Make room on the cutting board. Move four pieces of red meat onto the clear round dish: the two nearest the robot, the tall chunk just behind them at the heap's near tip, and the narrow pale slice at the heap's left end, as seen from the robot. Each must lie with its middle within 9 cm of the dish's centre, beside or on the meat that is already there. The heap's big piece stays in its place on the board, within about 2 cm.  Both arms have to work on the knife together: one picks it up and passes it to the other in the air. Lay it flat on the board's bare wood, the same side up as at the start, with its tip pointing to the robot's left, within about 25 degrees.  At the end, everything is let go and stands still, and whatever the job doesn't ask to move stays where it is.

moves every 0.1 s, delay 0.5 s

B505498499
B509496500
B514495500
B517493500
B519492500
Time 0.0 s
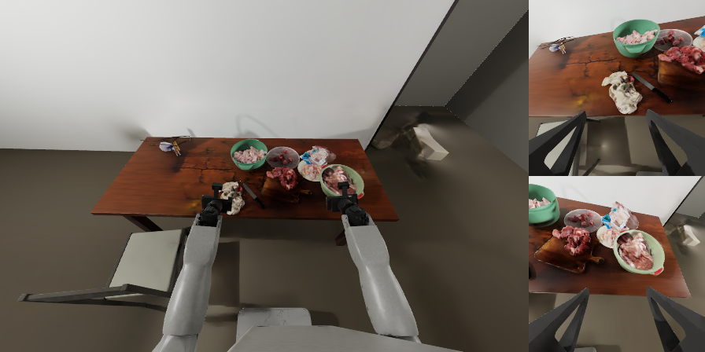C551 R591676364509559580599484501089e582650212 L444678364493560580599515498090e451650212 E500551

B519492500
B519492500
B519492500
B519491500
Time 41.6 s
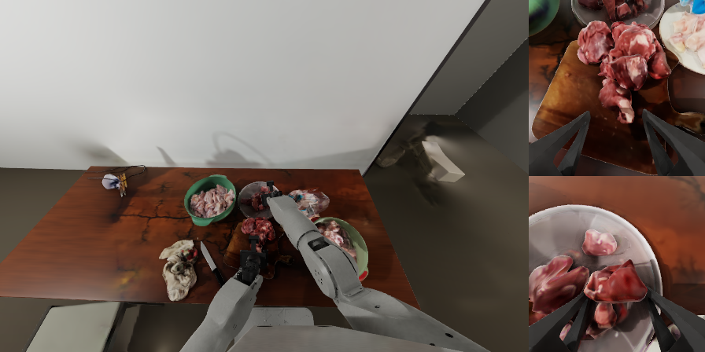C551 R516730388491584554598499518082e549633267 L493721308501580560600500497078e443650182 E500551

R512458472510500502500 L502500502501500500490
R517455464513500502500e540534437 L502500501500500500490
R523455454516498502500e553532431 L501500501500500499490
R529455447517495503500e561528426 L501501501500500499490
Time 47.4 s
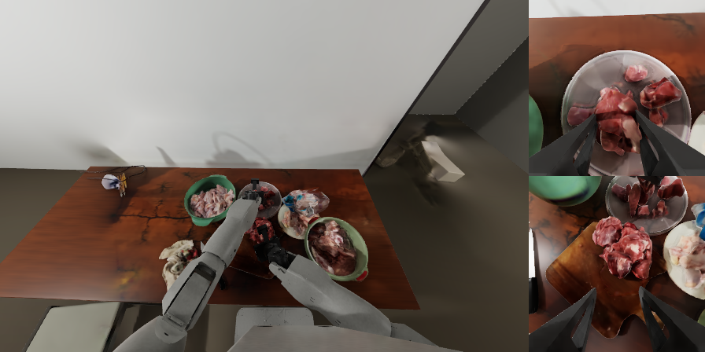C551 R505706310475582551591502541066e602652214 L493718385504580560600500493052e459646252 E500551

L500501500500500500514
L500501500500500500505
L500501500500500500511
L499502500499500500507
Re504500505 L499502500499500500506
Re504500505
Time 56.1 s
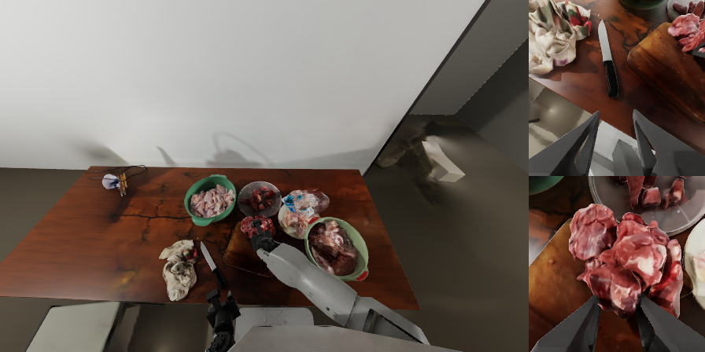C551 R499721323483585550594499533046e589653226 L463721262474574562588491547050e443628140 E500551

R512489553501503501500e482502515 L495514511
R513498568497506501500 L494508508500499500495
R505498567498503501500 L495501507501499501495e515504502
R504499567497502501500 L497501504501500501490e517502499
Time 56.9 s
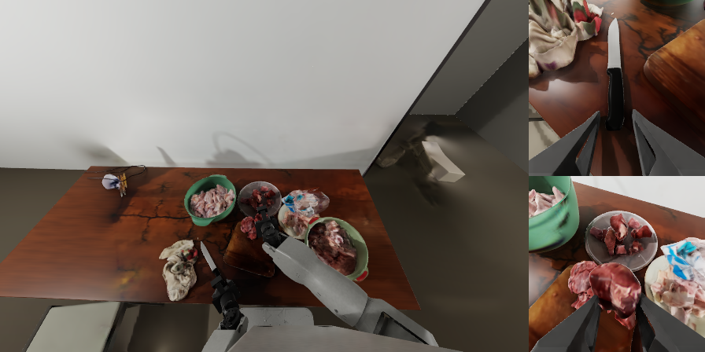C551 R505704345484570570596494528046e590652231 L455731274457568559581500559045e458639151 E500551

R498536519484501499500 L498501500500500500490e514501498
R497534505487500499500 L500501499500499500490
R497527501492500499500 L504501500500501500490
R496520500497500500505 L500501501500501500495
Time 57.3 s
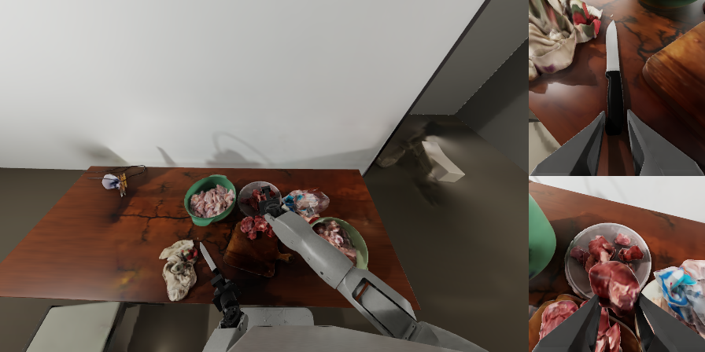C551 R510707371487574566597496524044e580647247 L457732274457568559581499559028e462639151 E500551

R497519500 L498501501500500500495
R498511500 L499501500500500500495e508501499
R499504500 L500501500500500500505e508501499
R498499501 L501502500
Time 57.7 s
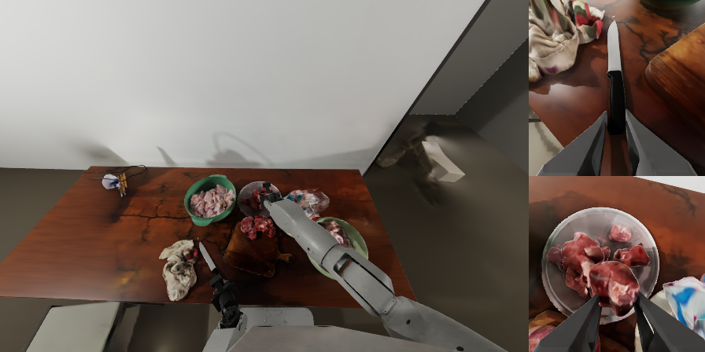C551 R510719375489585552597499523044e572643258 L456732274457568559581500559026e464639150 E500551

R498500501
hold
hold
hold
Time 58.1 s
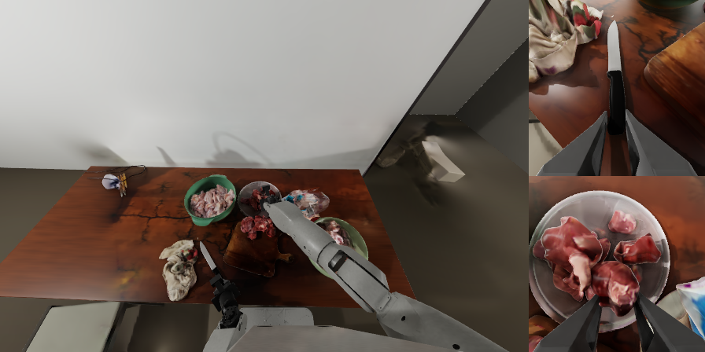C551 R510724375489585551597499523044e569642260 L455732274457568559581500559027e465639150 E500551

hold
hold
hold
hold
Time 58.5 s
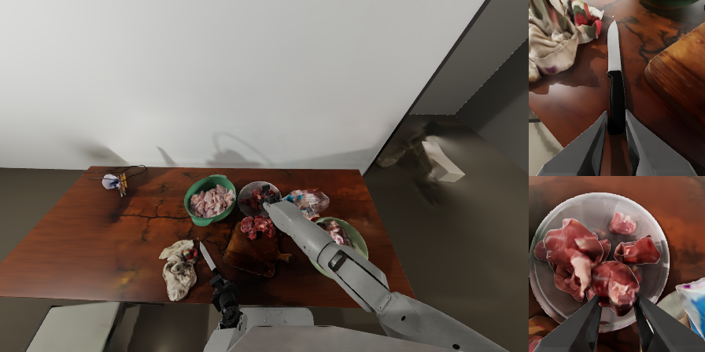C551 R510724375489585551597499523044e569642260 L456732274457568559581500559027e466638150 E500551

R500501500500500500514 L501491499500501500490
R500501500500500500506 L501480499
R500501500500500500512 L502475500502511501490
R500501500499500500508 L502477500504521502490
R500501499499500500506 L500477498505529504490
L496476497504531505490
R501490496 L508467512507528504490
R502479494e517505494 L518458524510526503490e445489507
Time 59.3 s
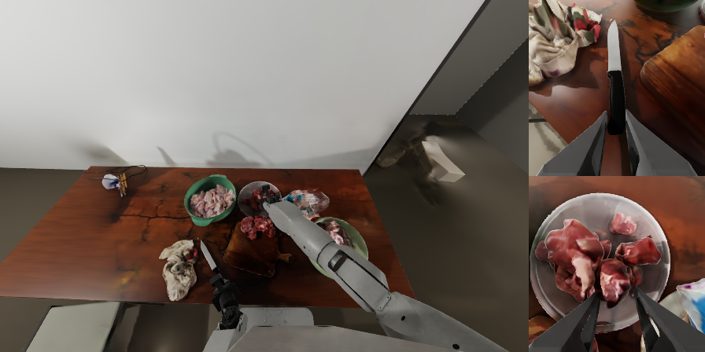C551 R510724375489585551597499523053e569642260 L458726275461568562584498555027e462636147 E500551

R504469488501499500500e526509487 L523454539513521502490
R512468482502499499500 L522456548514516502490
R518469467504498498500 L519465553510507511490
R519472453505496497500 L517473553506500521490
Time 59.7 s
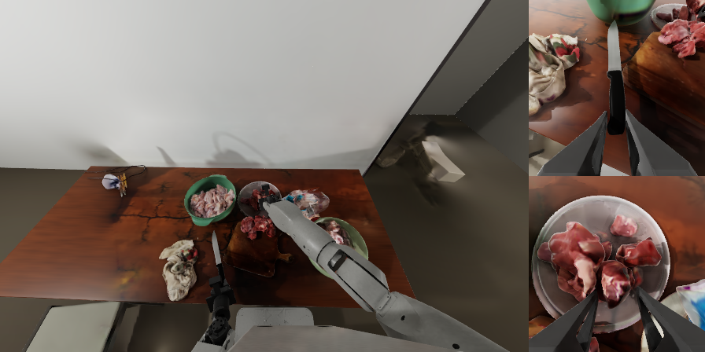C551 R509722375489585551597499523058e571642259 L460717275485563576598499521027e444631144 E500551

R511473448503494504500 L516483551503495524490
R505488467500496505500e535504481 L513488537503496515490
R501485471499497509500e534500487 L509491536502495515490
R505486488500499505500 L503495524501496513490
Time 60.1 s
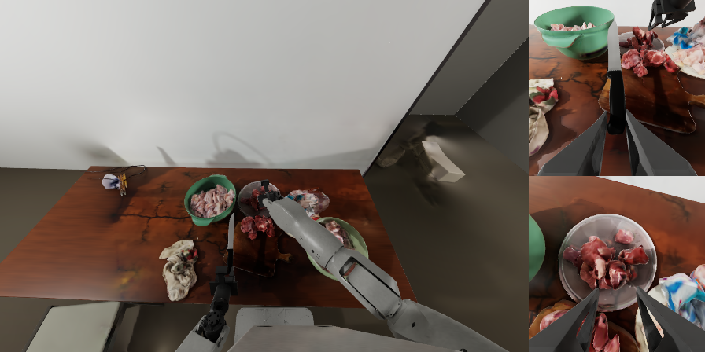C551 R510705370488583555597498524058e580645253 L469702291499551586600506497026e434633151 E500551

R494476485499497515500 L507494532501496516490
R482477474495495525500 L511489540502494522490
R474474464490497527500e518502484 L511491539501494520490e540521536
R478482464484500521500e508503487 L510490534502496514490e538516527
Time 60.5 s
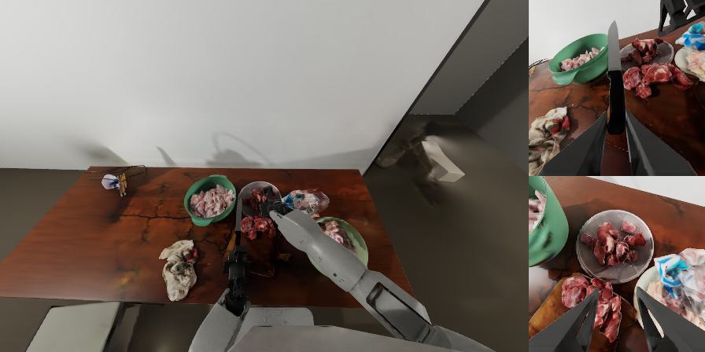C551 R511698353479581554595504531058e592648241 L474697305480547586594534503026e442643164 E500551

R477486469479502517500 L505493518502497507490
R473487470475504514500 L502500505
R467497473478503511496
R463505477484501510500e485503505 Le511501494
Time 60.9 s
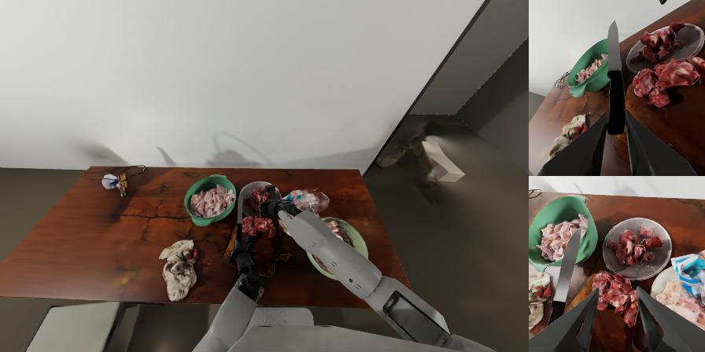C551 R504685345453573549588534534058e598649237 L478696317464540584581558508026e450648174 E500551

R473516488491500505500e504496517 L498499500e514500493
R490521504
R502513511 L504499501
R500505503e504499506 L498498503
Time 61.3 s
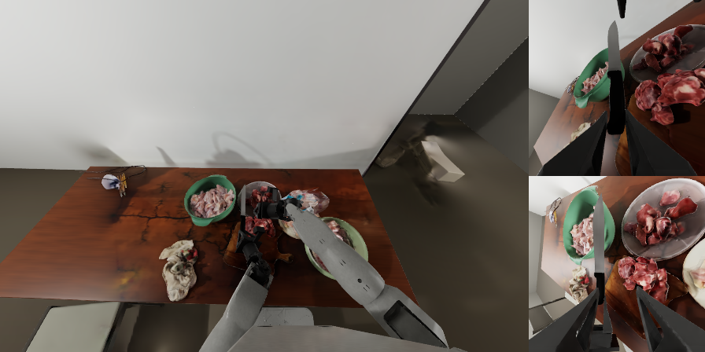C551 R496679336440575529580558515057e594650234 L479695321459537584578562510026e458651179 E500551

R498501499e504500504 L496499503
hold
R503501502
R503501502
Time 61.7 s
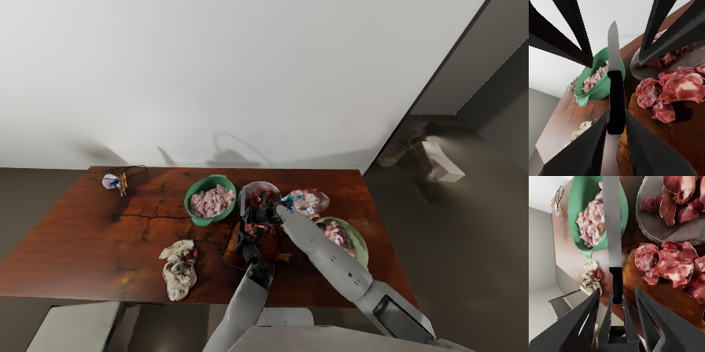C551 R488685333438574524578562510054e591650236 L480695320459537584577563510026e460651177 E500551

R502502500
R500502499
hold
hold
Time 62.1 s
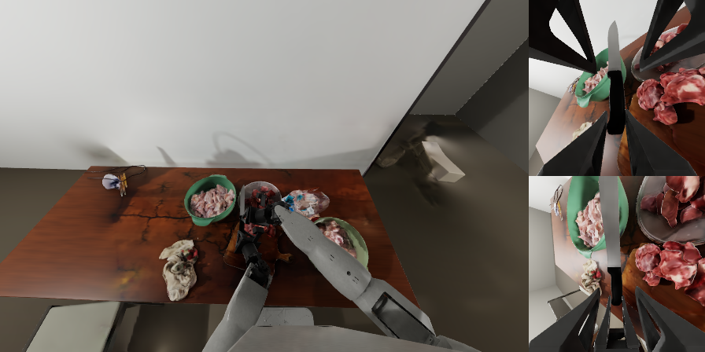C551 R486685332437574523577563510054e591650238 L479695321459536584577563511026e461651178 E500551

hold
R491506504
R483511507501499499500
R481514508e495495520
R479511505e498495520
R486511507
R493513511
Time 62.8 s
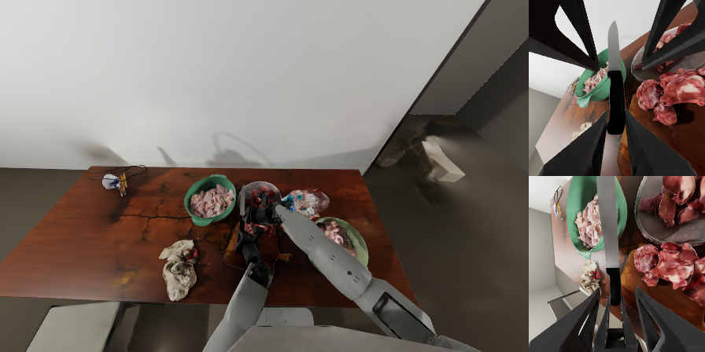C551 R487686333437574523577563510054e591650239 L479695321459536584577563511026e461651178 E500551

R494510505501500500460
R495504500500500500460e501500504
R496500498500500500461e502500503
R499501499500500500473
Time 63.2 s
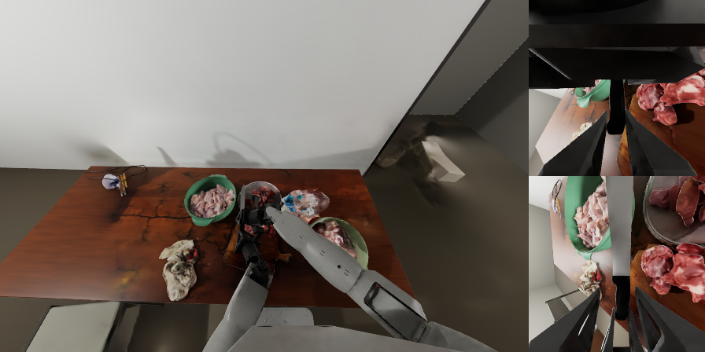C551 R479691335437574523577562511054e588648244 L479695321459536584577563511026e461651178 E500551

R500501499500500500474
R500502499500500500474
R499502499
hold
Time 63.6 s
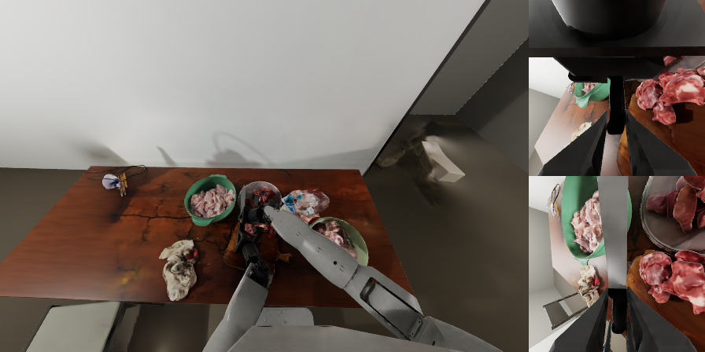C551 R477693336437574524578562512028e588648246 L479695321459536584577563511026e461651178 E500551

R500502499
R500502499
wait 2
L500501500500500500527
L500501499500500500527
L501502500500500499518
L501504499
L501503499
L501503499
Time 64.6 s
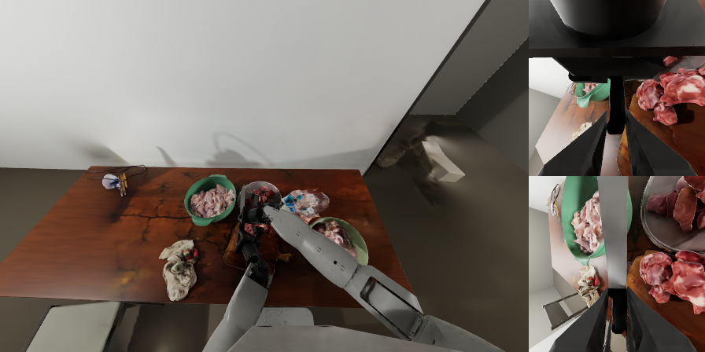C551 R477693336437574524578562512028e588647246 L478694321458536584577563511033e461651178 E500551

L500502500
L500501487
L499500473
L487499463499502496500
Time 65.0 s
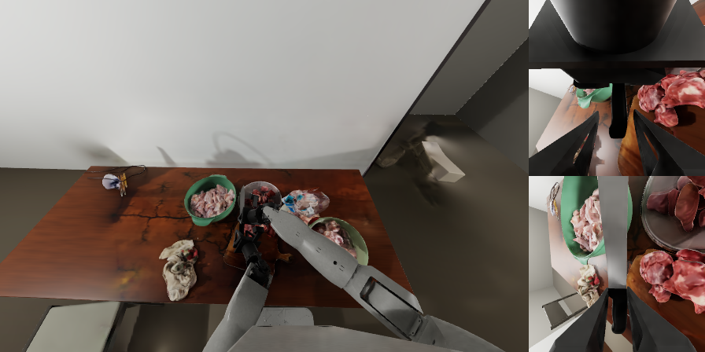C551 R477693336437574523578562512028e588647246 L479694321459535584577563512051e461650176 E500551

Re507497508 L477499459499504491500
R505503497504496497490e515495511 L451495473500505482500e459478459
R512504497508492493490 L434492488501507476500e450476468
R519505494512488488490 L434489495502507477500
R523507490515485485490 L444489496502507480500
R525507488517483483490 L463494495501506484500
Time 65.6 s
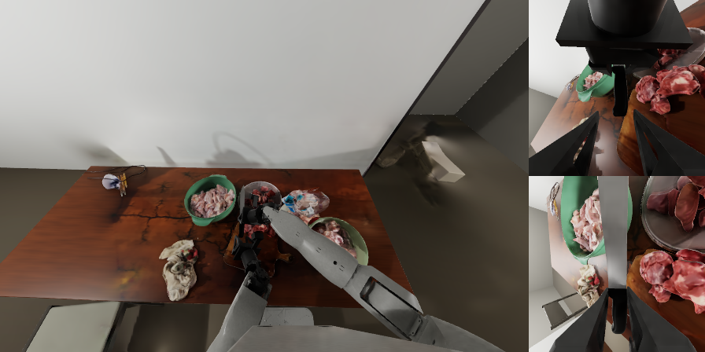C551 R477693335437574523577562511028e589647247 L476692310464539585583555509051e455646167 E500551

R527508488517482483490e537481521 L472497495500504488500
R527508489518482483490e536477524 L488500497500503494500
R529505494519482482490 L496501498
R527504496519483482490 L501502499
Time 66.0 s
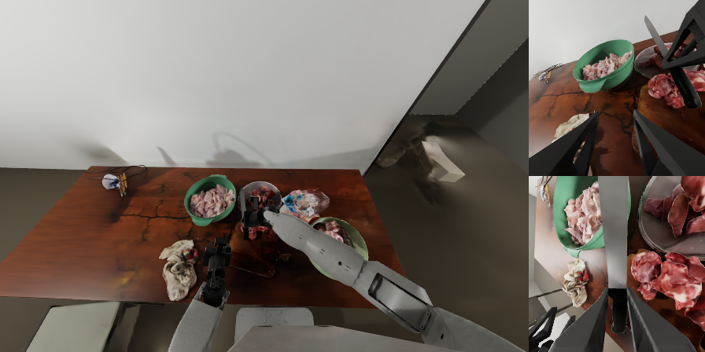C551 R483696332445579526582546533028e597643251 L451688309487546588597524502051e439639157 E500551

R523507491518482483490 L501502499
R519511486516481483490
R517513483514481483490e514478523
R515517480505478484490e509476529
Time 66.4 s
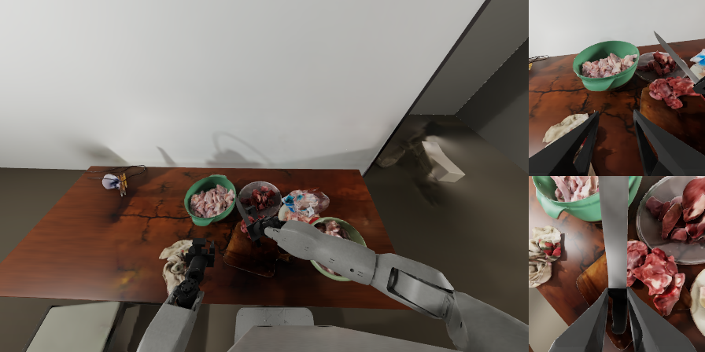C551 R493700325458585533577514563028e609637257 L444687308495546589599513499051e432635155 E500551

R514519479497475484490
R510520481495477485490
R505522483496479486490
R497519485496482489490
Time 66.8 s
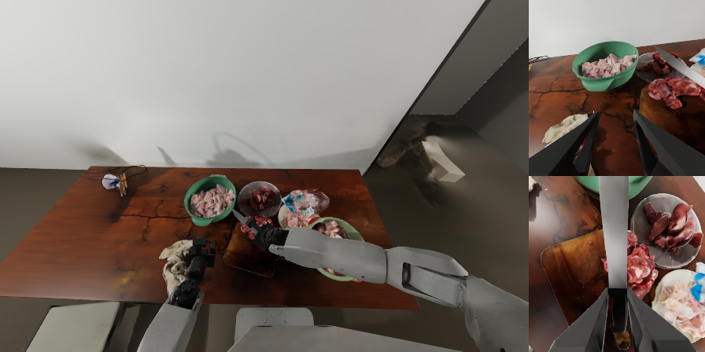C551 R501707315470587540552480583028e616628265 L444687308495546589599513498051e432635155 E500551

R494515488497486492490e482500512
R495512497499493495490e488509498
R498514499499499497490
R502520493496500497490
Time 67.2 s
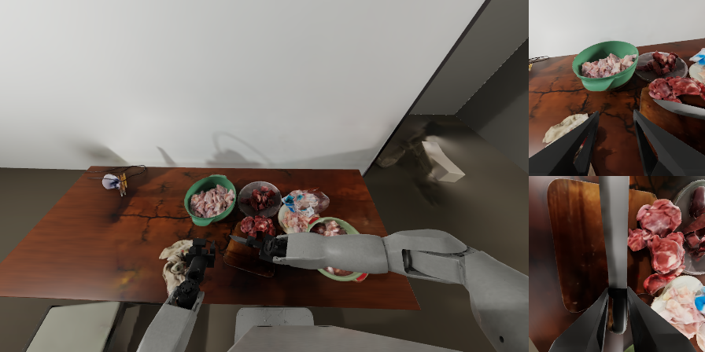C551 R507716306478594526522479595028e616622273 L444687308495546589599513498051e432635155 E500551

R502520493496500497490
R499516498498500498490e492514490
R497515499498500498490e492516488
R499513495
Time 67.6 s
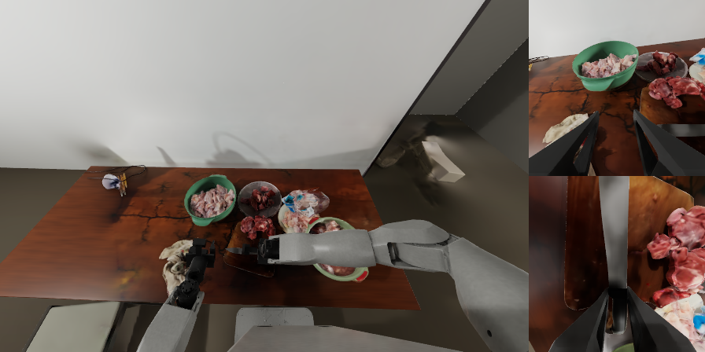C551 R504720304483596520508481598028e610621277 L444687308495546589599513498051e432635155 E500551

R501509492
R500503495
R500503497
R500503497
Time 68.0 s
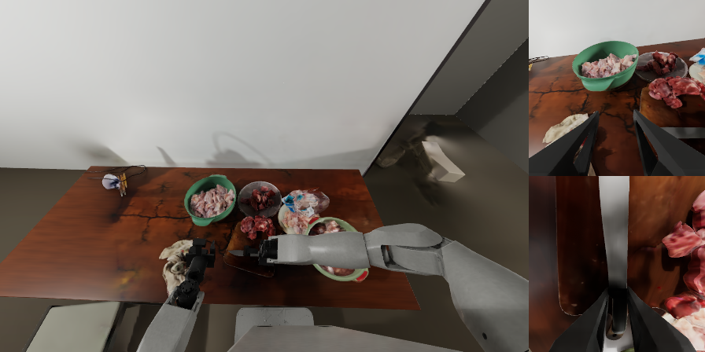C551 R504725305486598517508484598028e608624276 L444687308495546589599513498051e432635155 E500551

R500503497
R501503498
R501503498
R500502498
R501502498
R500502498
R500502498
R500502499
R500502499
R500502499
R500502498
R500502499
R500502499
R500502499
R500502499
hold
R500501499500500500514
R500501499500500500506
R500502499500500500517
R500502498499500500512
R500502497499500500509
R500502497
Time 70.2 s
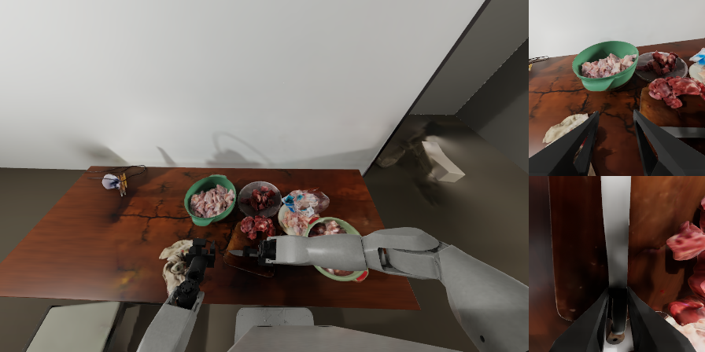C551 R505727303488598516508485599028e607626274 L444687308495546589599513498051e432635155 E500551

R502492496
R503482494
R507469500503498503500
R510459515508498506500
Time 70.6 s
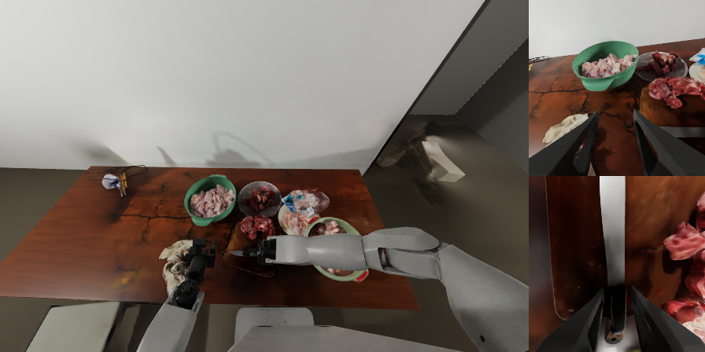C551 R505727304488598517508484598042e607625275 L444687308495546589599513498051e432635155 E500551

R520453519512498509500e549486487
R528452515513496511500e558485479
R529456507511496512500e558485475
R528459503510496511500e554484475
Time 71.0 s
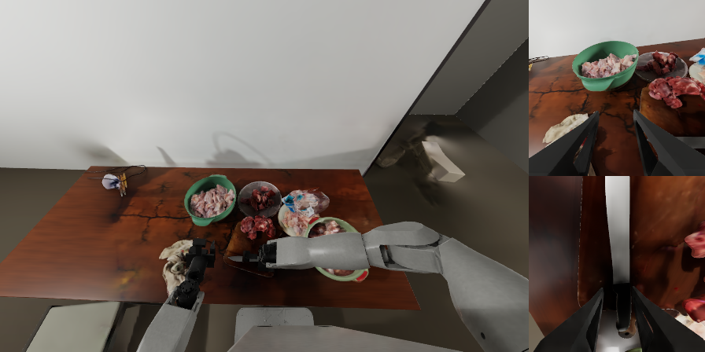C551 R505723295487599511505490599044e611621277 L444687308495546589599513498051e432635155 E500551

R523465506509497509500e542488476
R517472509507498506500
R510486510505500503500
R502493510504501502500e505501495
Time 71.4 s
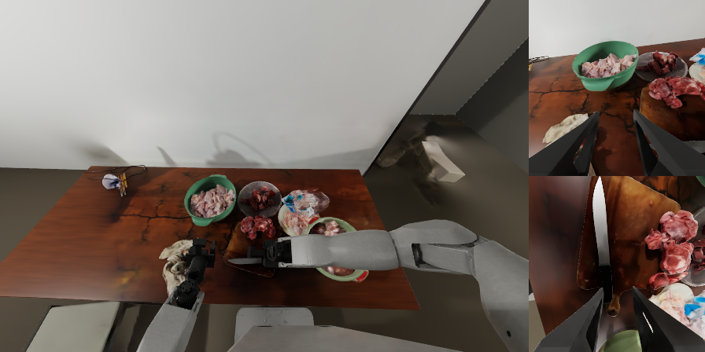C551 R511706298473594522503477597044e625615273 L444687308495546589599513498051e432635155 E500551

R499495510504501501500e501504497
R499496508
R499496509
R500496510
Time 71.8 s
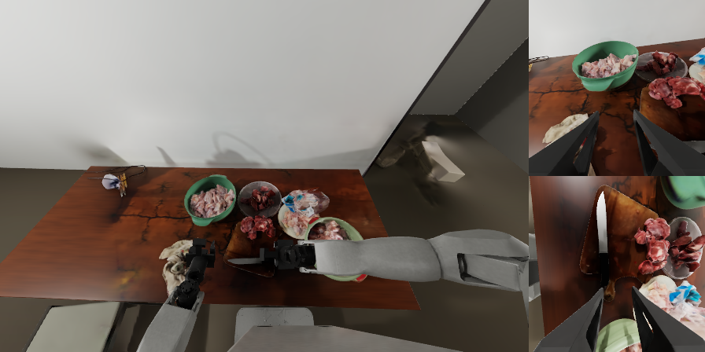C551 R519697297464589527502472596044e638611266 L444687308496546589599513498051e432635155 E500551

R500497508
R500498506
R500499503
R500500502
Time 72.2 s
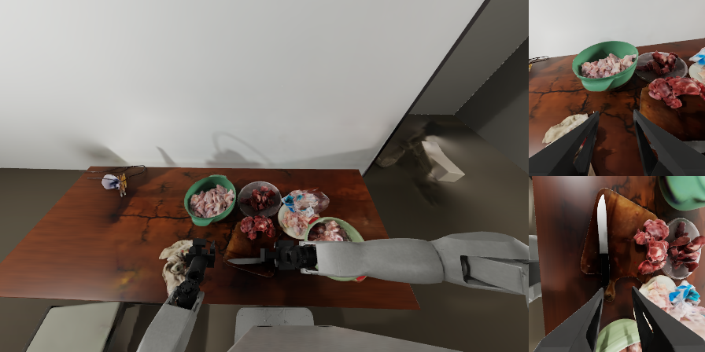C551 R518696297463589528502471596044e639612265 L444687308495546589599513498051e432635155 E500551

hold
hold
hold
hold
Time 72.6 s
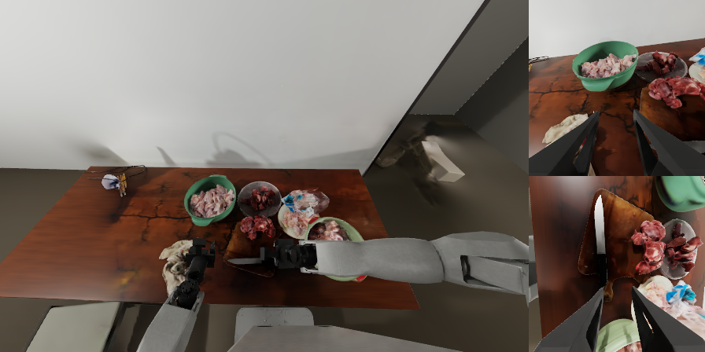C551 R518696299463588529502470595044e639612266 L444687308495546589599513498051e432635155 E500551

hold
hold
hold
hold
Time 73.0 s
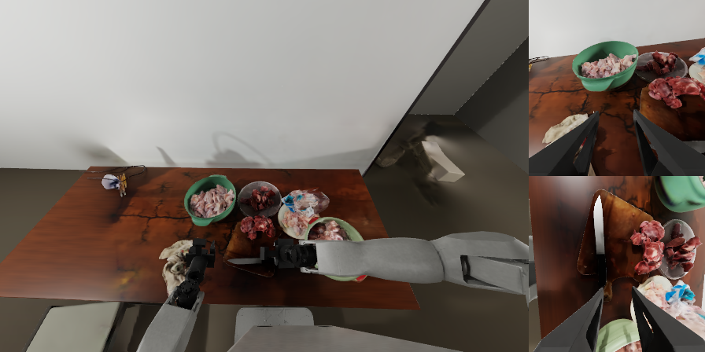C551 R518695299463588529502469595044e639612266 L444687308495546589599513498051e432635155 E500551

hold
hold
hold
hold
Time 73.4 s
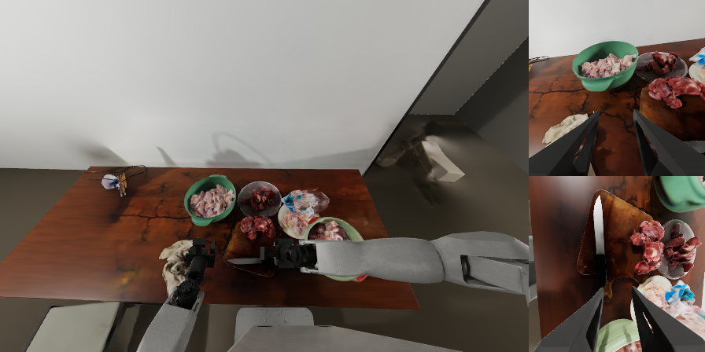C551 R518695299463588529502469595044e639612266 L444687308495546589599513498051e432635155 E500551

hold
hold
hold
hold
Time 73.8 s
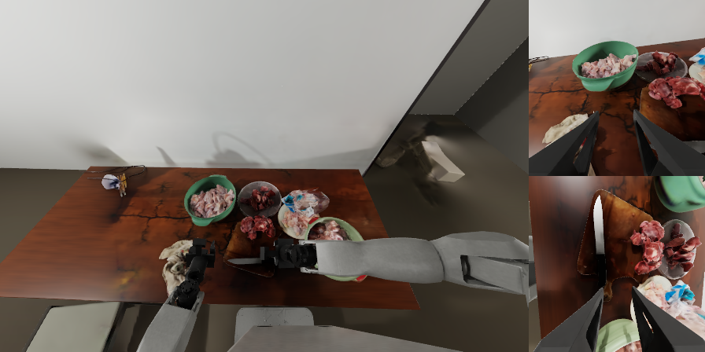C551 R518695299463588529502469595044e639612266 L444687308495546589599513498051e432635155 E500551

done
